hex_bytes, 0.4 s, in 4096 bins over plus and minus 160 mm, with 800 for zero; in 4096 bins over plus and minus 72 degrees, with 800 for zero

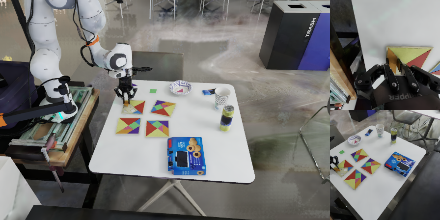R -233 896 1120, -2 97 -25, 100 0 -7, 28. Camera 920, 0 65 76, 100 0 0

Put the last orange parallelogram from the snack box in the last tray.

8057FD7FB800800800B4D
